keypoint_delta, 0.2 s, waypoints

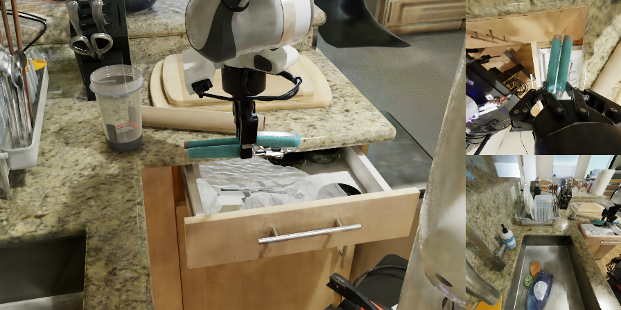R 21 485 779, 1 100 1, -12 -1 99, 51. Camera 555, 0 54 84, 100 0 0

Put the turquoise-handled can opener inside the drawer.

R551540534494499537499500456
